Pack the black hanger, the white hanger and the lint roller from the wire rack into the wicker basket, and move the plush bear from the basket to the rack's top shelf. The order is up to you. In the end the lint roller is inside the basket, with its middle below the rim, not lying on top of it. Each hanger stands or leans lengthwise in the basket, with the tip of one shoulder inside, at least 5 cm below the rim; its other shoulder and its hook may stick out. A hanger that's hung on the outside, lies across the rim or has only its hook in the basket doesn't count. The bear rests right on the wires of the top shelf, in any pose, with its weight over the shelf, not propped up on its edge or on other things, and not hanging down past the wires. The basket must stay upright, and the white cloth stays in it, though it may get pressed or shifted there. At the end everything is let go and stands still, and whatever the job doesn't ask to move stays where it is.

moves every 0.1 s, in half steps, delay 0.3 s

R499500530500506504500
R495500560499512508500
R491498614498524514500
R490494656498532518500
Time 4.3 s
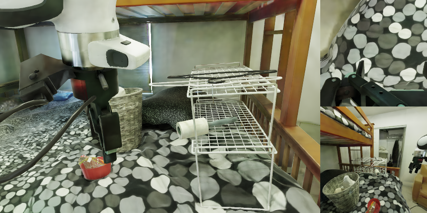C517 R470552346496599516452484586089e365448298

R491492682495538522500
R492494692495542524500
R490496694493544523500
R488496692495546526500
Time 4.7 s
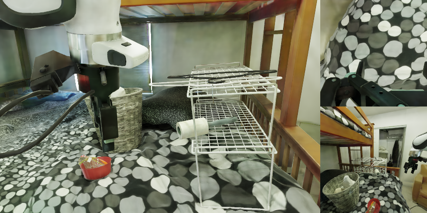C517 R467552361493598517462481591089e369447301

R482494691495546526500
R480492693495546526500
R474490692495546526500
R472488694495548526500
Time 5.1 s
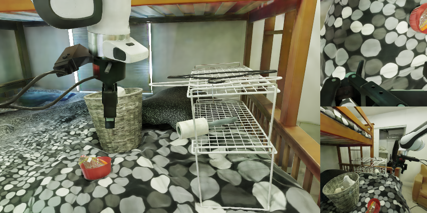C517 R464552385488598517480481596089e379445310

R468488692495548524500
R464488691495548524500
R460488693495548524500
R459488695495550524500
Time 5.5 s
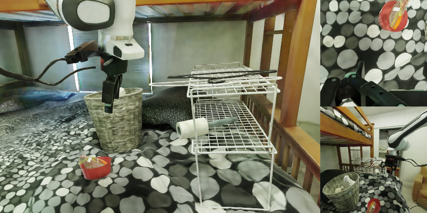C517 R459551416482596520506481598089e390446323

R457488694497552524500
R457488696497552524500
R455490696499552522500
R453490698499554522500
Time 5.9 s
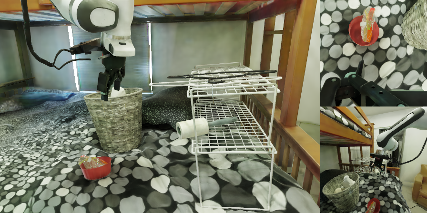C517 R452549442479595523530484594089e398450335

R451494700500556520500
R449498699500556520500
R451504696502556520500
R454512688502556518500
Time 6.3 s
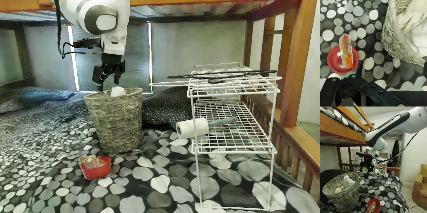C517 R443548468476593527554489584089e403457348

R465518667500552516500
R475522646498546514500
R487520615499538510500
R495516592499530506500
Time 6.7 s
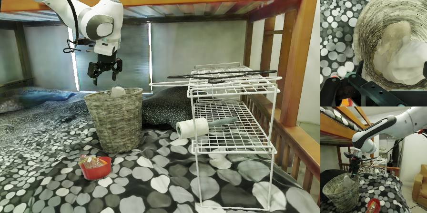C517 R433548494475590535575495566089e406466362

R505508561500520504500
R510500539500514500500
R513496524500508500500
R513494514500506498500
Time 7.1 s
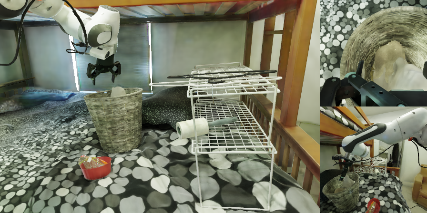C517 R429552509476589538585500553089e406475372

R509494509
R507496509
R505498507
R502500504
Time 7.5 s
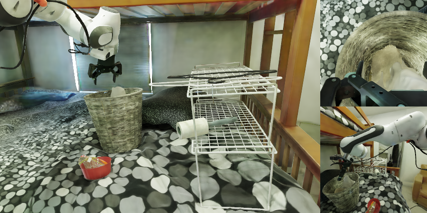C517 R429552512476589540586500551089e406478374

hold
hold
hold
hold
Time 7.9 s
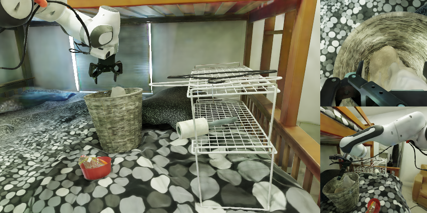C517 R430552513478589540587500549089e406479374

hold
R500528504492504499500
R499556510484508496500
R496592516479512494500
R495618524477514491500
R495630522481514494500
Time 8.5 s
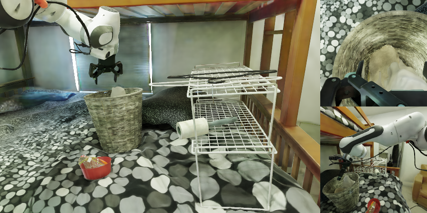C517 R430552513478589539587500549089e406479375

R498632518485512494500
R503618512490508497500
R507600511496506498500
R509578511
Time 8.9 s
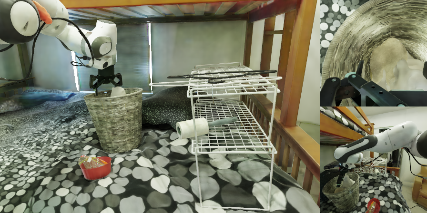C517 R429570514484594529591502542089e404489382

R509564511
R507550511
R507542511
R505534511
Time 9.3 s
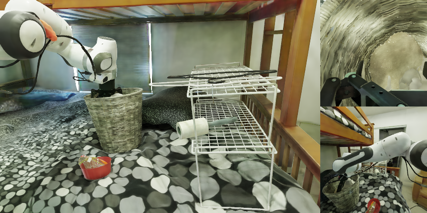C517 R429585514486596525592503540089e404497386

R505528511
R505518509
R505510509
R503504508
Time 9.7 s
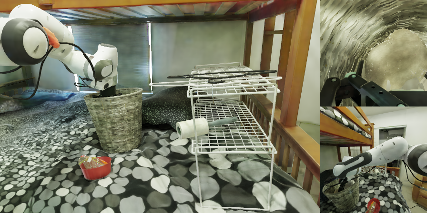C517 R429592514486596525592503539089e404501387

R503500508
R503500508
R503500506
R501502506
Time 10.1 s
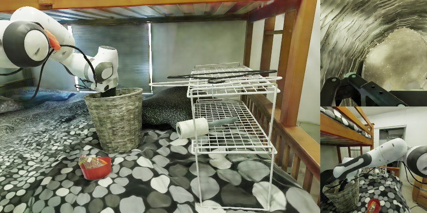C517 R430594515487596525592503539089e404502387

R502502504
hold
hold
hold
hold
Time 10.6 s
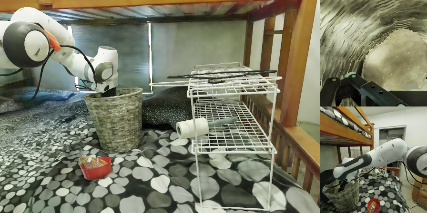C517 R430594516487596526592502538089e404502387

hold
R498500500500500502460
R498502500498500502460
R498502500498500500460
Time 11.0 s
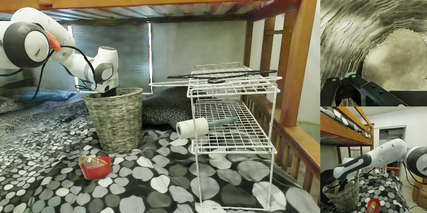C517 R430594516487596526592501539089e404502387

R498504498498500500460
R498486498498500500460
R498466498498500500460
R498450498498500500460
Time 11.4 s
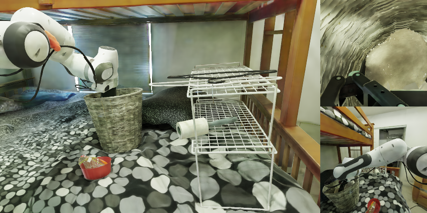C517 R430594516487595527592502539081e404502387

R496436496
R495434491
R495436487
R496444483494500501490
